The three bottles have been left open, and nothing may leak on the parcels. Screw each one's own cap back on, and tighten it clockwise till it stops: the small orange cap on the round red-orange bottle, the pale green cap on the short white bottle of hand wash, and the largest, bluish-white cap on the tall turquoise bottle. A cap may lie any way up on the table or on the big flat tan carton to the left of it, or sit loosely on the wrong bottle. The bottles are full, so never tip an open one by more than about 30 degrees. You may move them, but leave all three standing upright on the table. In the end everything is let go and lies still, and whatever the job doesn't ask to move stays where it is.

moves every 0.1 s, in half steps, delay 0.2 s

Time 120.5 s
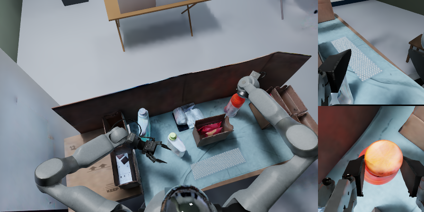C562 R629762411532586540579499439042e628668298 L511761309591527468467501406074e385700275

R499504498
R499504498
R499504498
R499504498
R499504498
R499504498
R500502500500500500535
R500502500500500500535
R500500500500500500532e516526496
R503492505502500501514e520532495
R498492508501476502500
R498488508502450501500
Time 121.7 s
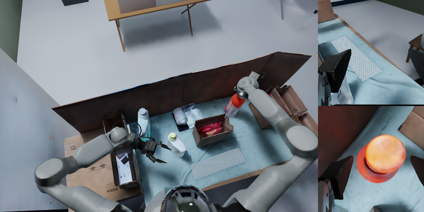C562 R629763410531587539579499439075e630671297 L511761309591527468467501406074e385700275

R506488502502440501500
R504492501502438501500
R506492502502444501500
R510492503502450499500e479442494
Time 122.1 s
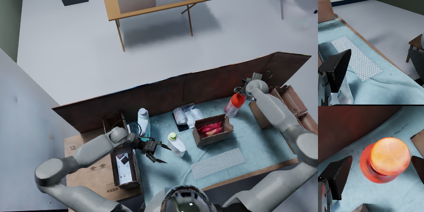C562 R627763411514587548596499472076e635672291 L511761309591527468467501406074e385700275

R520488501502452494500e479456503
R518490501501454496500
R515490504501452498500
R513490507502448499500
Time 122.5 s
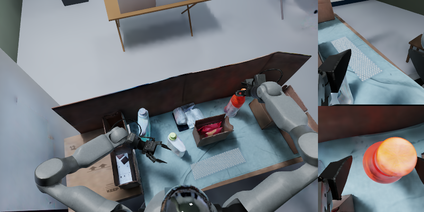C562 R626763410494587549599500512076e634667289 L511761309591527468467501406074e385700275

R514492508503452497500e468496537
R517492506503456497500e464502542
R517494506502474494500
R523494508501496496500
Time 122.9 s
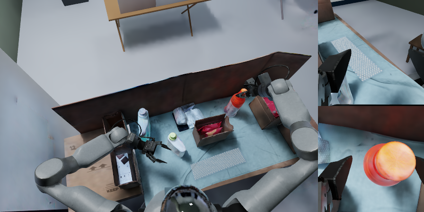C562 R625763410475586544588501548076e631667294 L511761309591527468467501406074e385700275

R509492506
R505492505
R501492504
R501492504
